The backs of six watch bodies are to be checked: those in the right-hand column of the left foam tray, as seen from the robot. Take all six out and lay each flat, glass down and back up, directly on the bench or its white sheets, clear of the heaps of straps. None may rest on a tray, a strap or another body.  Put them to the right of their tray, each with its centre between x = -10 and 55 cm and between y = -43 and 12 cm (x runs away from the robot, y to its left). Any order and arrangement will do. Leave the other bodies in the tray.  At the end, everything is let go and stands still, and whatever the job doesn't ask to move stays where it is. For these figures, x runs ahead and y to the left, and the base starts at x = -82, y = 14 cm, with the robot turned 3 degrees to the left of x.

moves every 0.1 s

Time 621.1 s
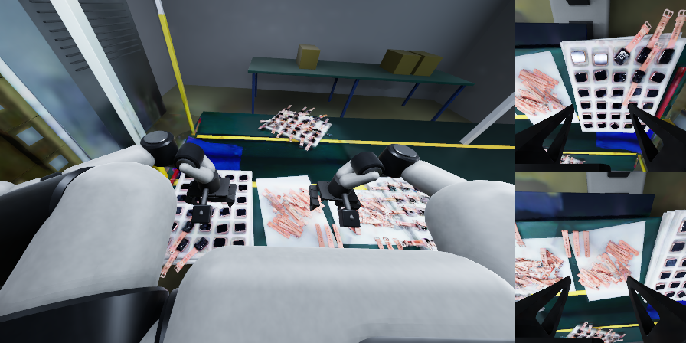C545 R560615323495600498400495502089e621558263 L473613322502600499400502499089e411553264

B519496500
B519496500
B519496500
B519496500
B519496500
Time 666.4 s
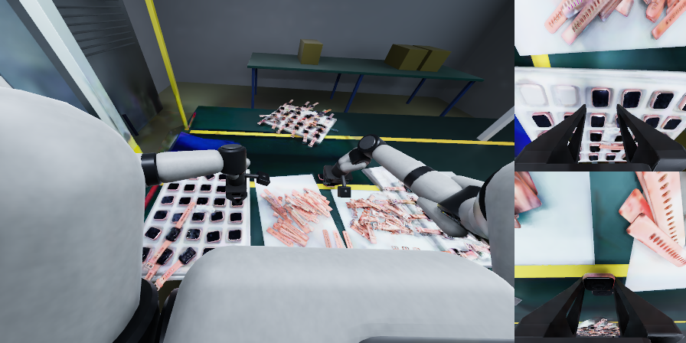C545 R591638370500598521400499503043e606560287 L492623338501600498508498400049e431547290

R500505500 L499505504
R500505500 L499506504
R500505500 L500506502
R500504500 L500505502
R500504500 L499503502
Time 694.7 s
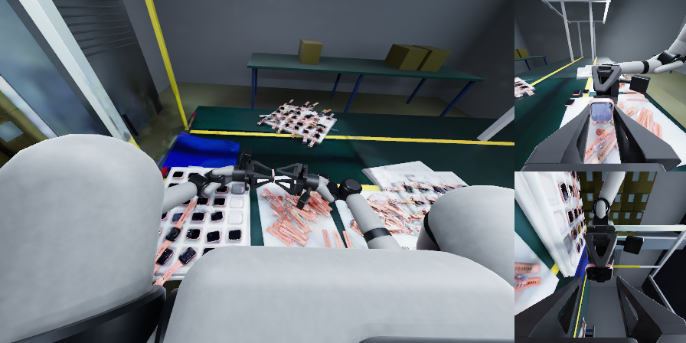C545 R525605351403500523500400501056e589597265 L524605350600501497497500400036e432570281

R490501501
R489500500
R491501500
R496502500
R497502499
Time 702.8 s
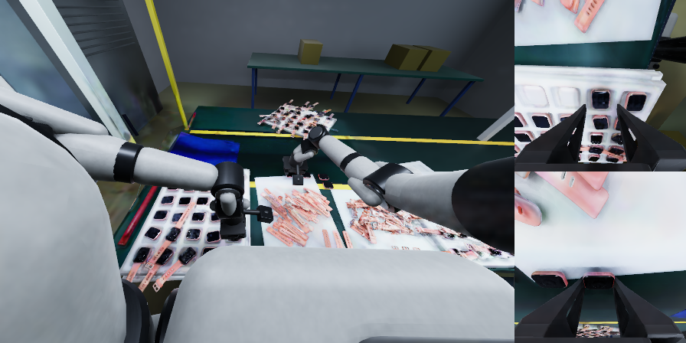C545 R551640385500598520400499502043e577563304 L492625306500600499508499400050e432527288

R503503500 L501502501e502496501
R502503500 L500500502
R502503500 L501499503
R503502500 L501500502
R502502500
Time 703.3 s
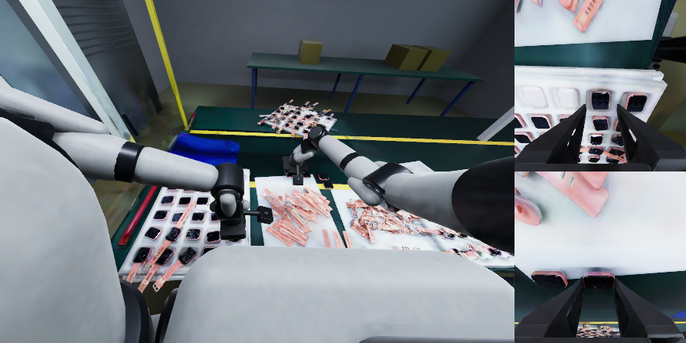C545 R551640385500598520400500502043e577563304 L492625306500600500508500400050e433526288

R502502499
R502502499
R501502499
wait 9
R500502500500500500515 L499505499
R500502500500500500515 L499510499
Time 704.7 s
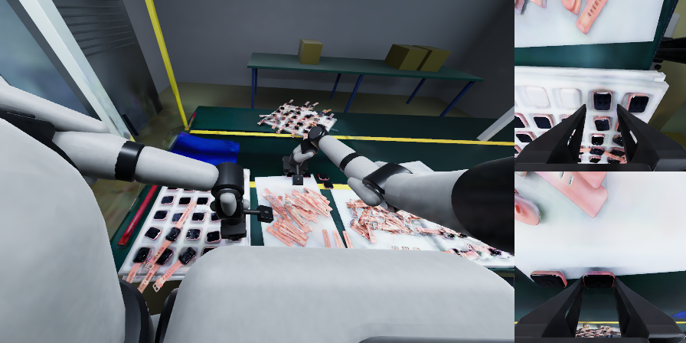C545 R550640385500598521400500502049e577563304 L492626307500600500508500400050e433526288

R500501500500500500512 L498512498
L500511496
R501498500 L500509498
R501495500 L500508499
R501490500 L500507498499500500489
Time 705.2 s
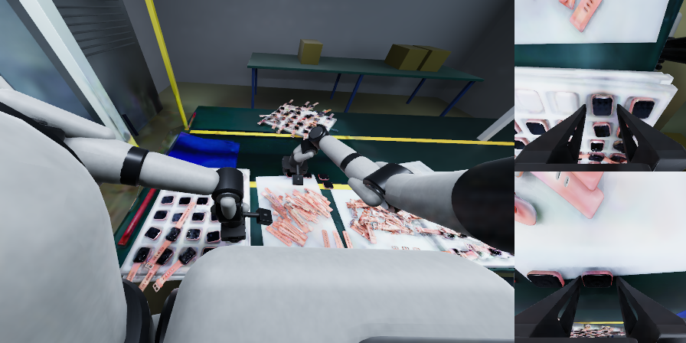C545 R551640385500598520400500503056e578563303 L492629307500600500508500400047e433528289

R501485500 L500506498499500500489
R499485503 L500504498500500499494
R498484503502499502500 L500504498
R498483502501499504500 L500504498
R499481500501499507500 L499506497
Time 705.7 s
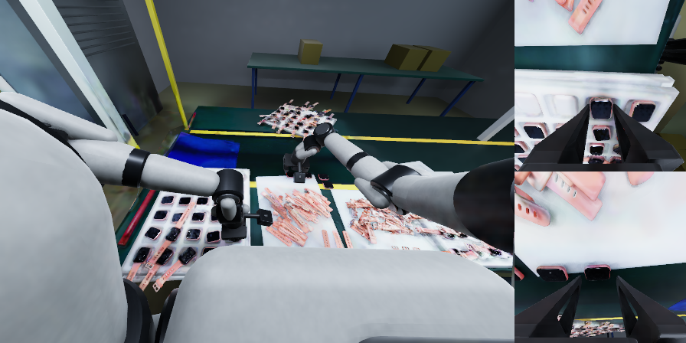C545 R551635384496598519400495503056e582563302 L492630307501600500508500400038e433529289

R498482498501500510500 L499507498
R498482497502500514500 L498507498
R498485495502499516500 L499505498
R498486493501499517500 L500504499500500500487
R496486492501499517500 L500503499500500500487
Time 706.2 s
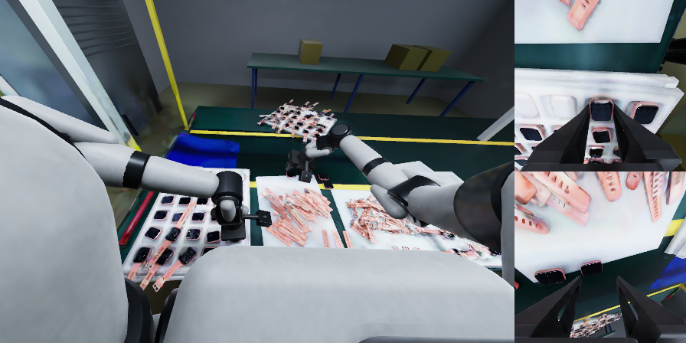C545 R549629381471593521405470504056e590566297 L492632307501600500509500400036e433530289

R495486492501499517500 L500503499499500500489
R495486491501499517500 L500502498499500501490
R495487491501499517500 L500497498499500501490
R494487491501499518500 L500492498
R494487490501499516500 L500488499500501497490
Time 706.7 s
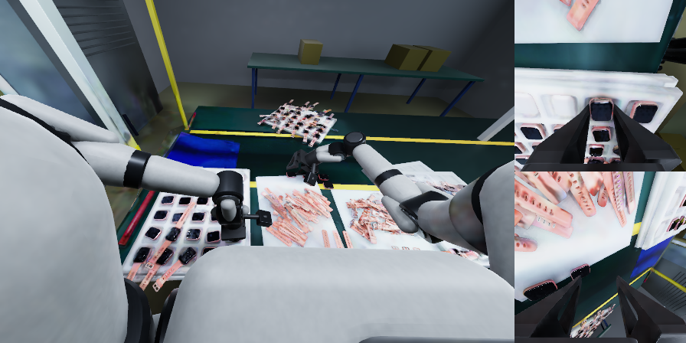C545 R547624376445581522418443504056e595570291 L492631307501600500508500400036e433529289

R494487489501499515500e512504488 L501485501500501493490
R495488492501499511500e511501491 L500487503500500493490
R497489493501500510500 L500489503500500492490
R493487491502499511500 L504489504501501488490
R493487489502499512500 L503488505500501487490
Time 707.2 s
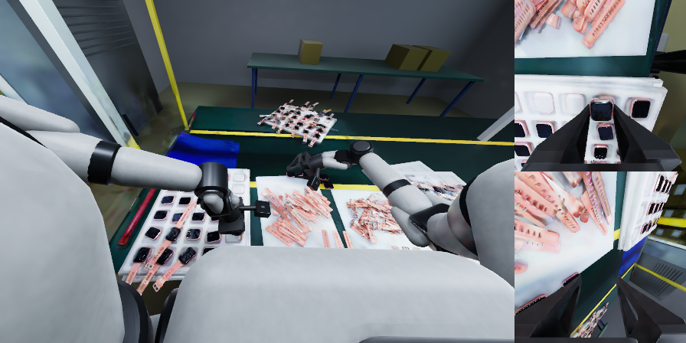C545 R545621370430568522431428503056e599573285 L495624309518598501507499400036e428522282

R495487490501500511500 L502489506500500488490
R494487490501500511500 L504489507500500489490
R494487490502500511500 L505490508500501489490
R496489493502500508500 L503492507501501492490
R496490492501499508500 L501494508501500492490
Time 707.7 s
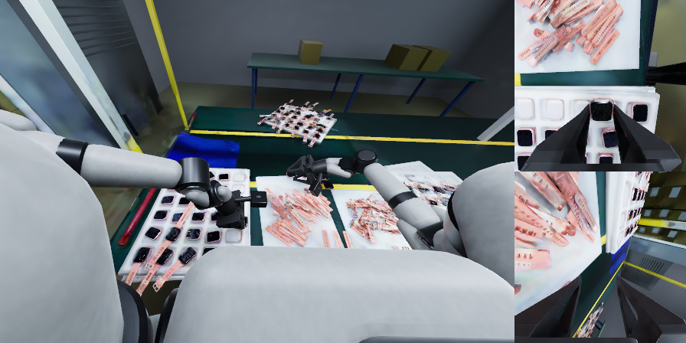C545 R543618364420555522444417503056e602577279 L498619312537593500505498400036e425519275

R494487492502499509500 L503494509500500491490
R493486490502500510500 L504494511500500490490
R494489490501500509500e506502491 L503496507499500491490
R495490491501500509500e505502492 L503497506499500491490
R494490489501499509500 L504496508500500491490
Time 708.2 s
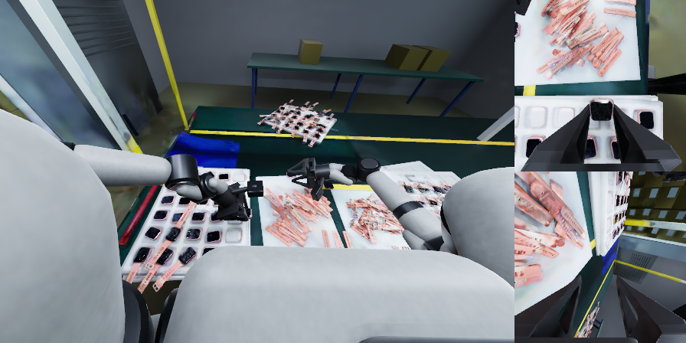C545 R541614359413542523457410503056e604580274 L501616317552585501504499400036e423519273

R491487488502499510500 L505495509500500490490
R495490490502499508500 L504496507499501491490
R495489491502499509500 L504497507499500491490
R493488490502499509500 L506497508499500490490
R492489488501500510500 L506496509499500489490
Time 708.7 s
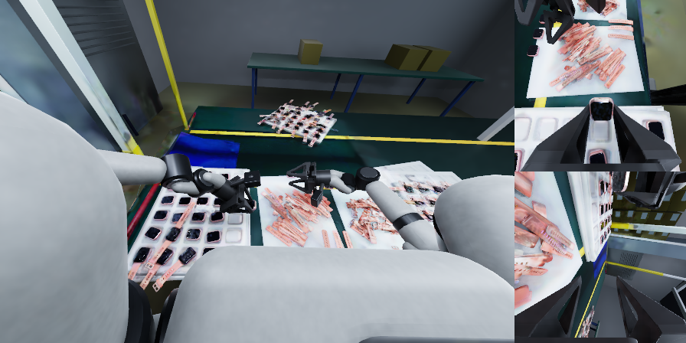C545 R537611353407528523471404502056e604584268 L505613323567575501503499400036e422522273

R493489489501500509500 L505497507499500491490
R494490491501500509500 L506497507499501491490
R493488490502499510500 L507497508499501489490
R492488489502499511500e488518488 L507497509499501489490
R492490491502499509500e486518489 L508499505499501491490
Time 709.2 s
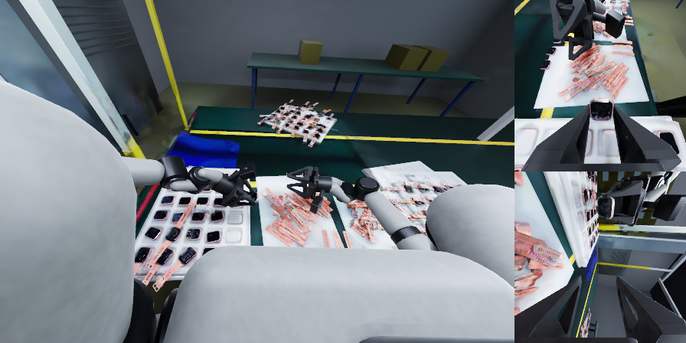C545 R535609347404513524487401502056e602589262 L508610328578562501502499400036e422526275

R489491490501499507500 L509498506499501490490
R489491490502499506500 L509497507499502489490
R491490491502500507500 L508498507499502489490
R493491494502500506500e488513492 L507499505499501491490
R492492496502500504500e487512494 L506499504499501491490
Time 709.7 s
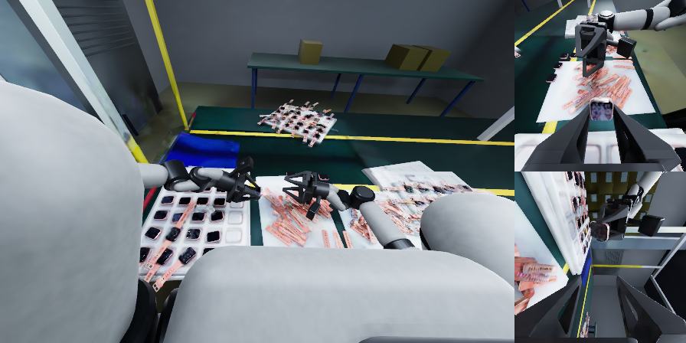C545 R532607343403504524496400502056e598594257 L511608332588548500501499400036e422533277

R490492497502499503500 L506498504499501490490
R489492496502499502500 L506499505499501491490
R490493497502499502500 L506500504499501492490
R491493497 L506499503500501493490
R492495499 L505499502500501493490
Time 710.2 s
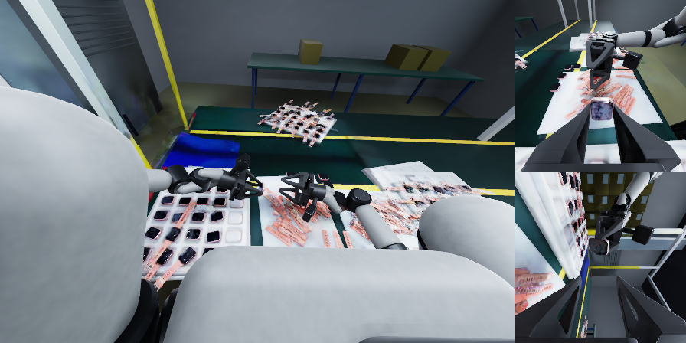C545 R528606341403501524500400501056e595597255 L514607336594535500500499400036e423539279

R493495501 L504500502500502493490
R493495502 L504500502499501493490
R493495502e493505502 L504500502499501493490
R493495501e493505501 L504500501499501493490e501517500
R493494501 L504500502500501493490
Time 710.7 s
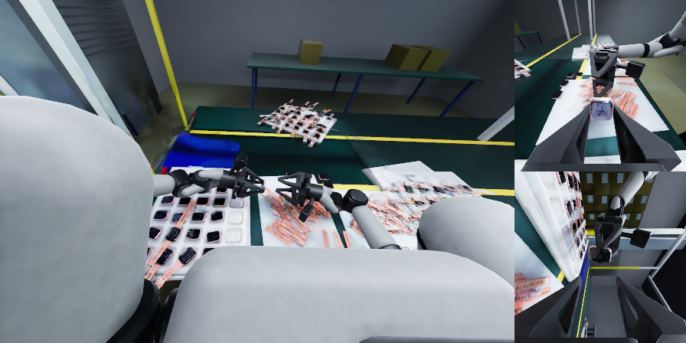C545 R526606341403500524500400501056e593598255 L515606338597524499499500400036e424545280

R494495501 L504500500500502492490
R494495501 L504501500499502491490
R493495501 L504501502499501491490
R492496501 L504500501500501491490
R493496501 L504500500500501493490
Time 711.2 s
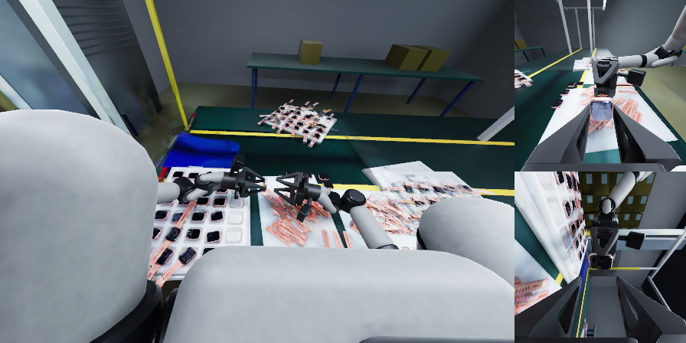C545 R524606341403500524500400501056e592599255 L517605340600509498498500400036e426553281

R494495501 L503500501499501492490
R493495501 L503499502500501490490
R494496501 L503501500500501494490
R496496501 L503503497
R497496501 L501501498
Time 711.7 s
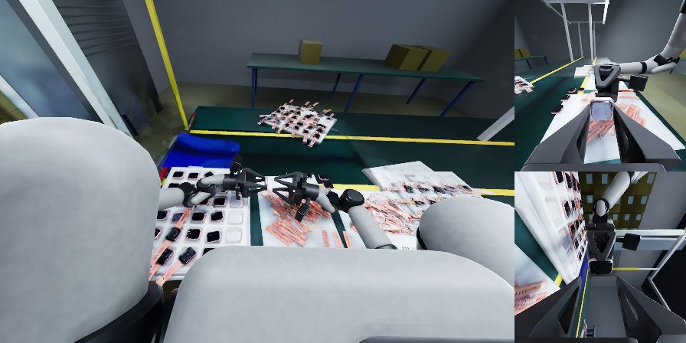C545 R523606341403500524500400501056e591599255 L518605341600500498498500400036e427558281

R497496501 L501501498
R497496501 L501501498
R497496501 L501501498
R498497501
hold
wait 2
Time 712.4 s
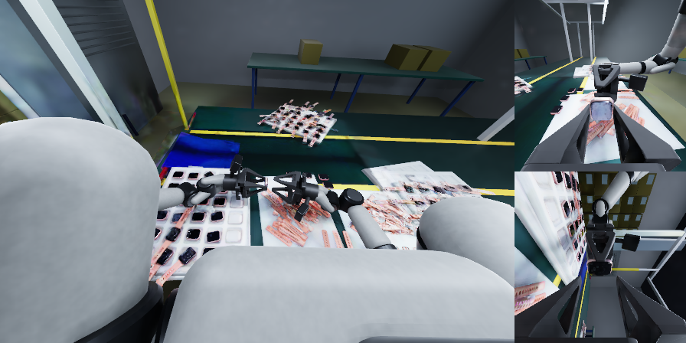C545 R522605341403500524500400500056e591599255 L518605340600500497497500400036e427558281

R494499501
R488500501
R490499501
R492500501
R492500502
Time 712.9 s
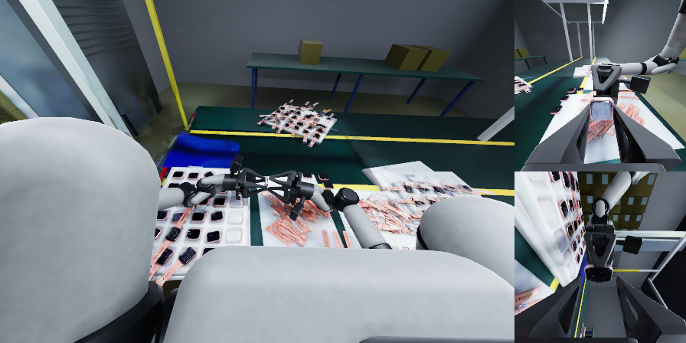C545 R518605341403500523500400500056e589600256 L518605340600500497497500400036e427558281

R490500501
R492500501
R496500501
R498500500
R500501501
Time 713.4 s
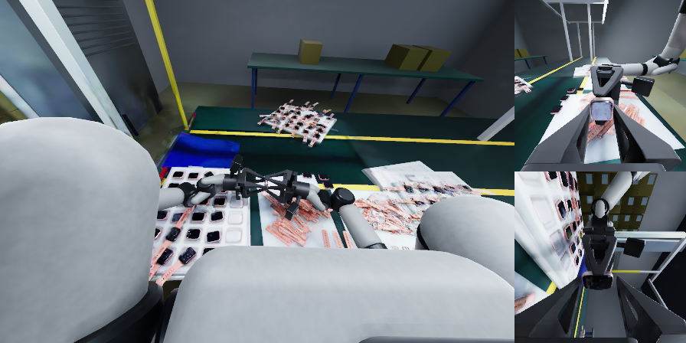C545 R515605341403500523500400500056e588600256 L518605340600500497497500400036e427558281

hold
R500502500499500500477
R500502500499500500477
R501501500499500501487
R501500500500500501491
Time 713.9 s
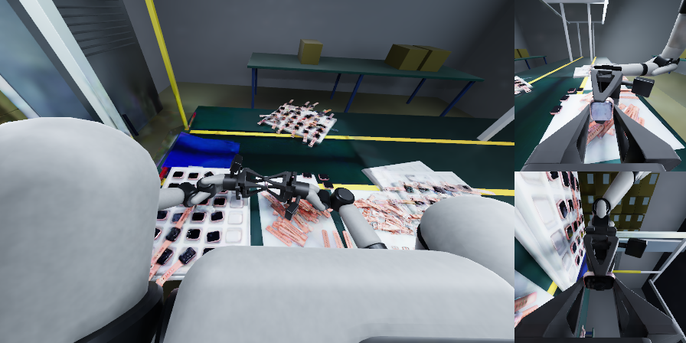C545 R515605341403501523499400500043e588600256 L518605340600500497497500400036e427558281

R501499500500500501491
R501499500500500501491
L499500500500500500515
L499500500500500500515
L498501500500500500511
R500503500 L498501500
